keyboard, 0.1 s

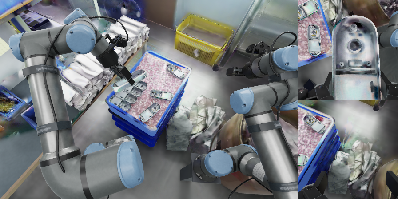R 437 622 489, 3 88 48, 100 1 -7, 87. L -84 593 426, 52 82 -22, 55 -53 -64, 66. Camera 1046, 1 87 49, 100 -1 0

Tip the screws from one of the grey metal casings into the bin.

L> x30
